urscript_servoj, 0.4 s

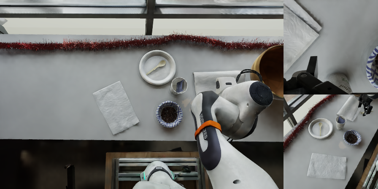R joints -13 -16 -21 -149 -3 136 -78, 358 -229 178, 4 3 -100, -74 67 -1, 88. Camera 265 83 940, 19 0 -98, -1 -100 0
servoj([-0.2302, -0.2796, -0.3626, -2.5967, -0.0608, 2.3659, -1.3541])
rq_move(0)

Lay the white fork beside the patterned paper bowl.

servoj([-0.2656, -0.1293, -0.4517, -2.4572, -0.0634, 2.3547, -1.4826])
rq_move(1)
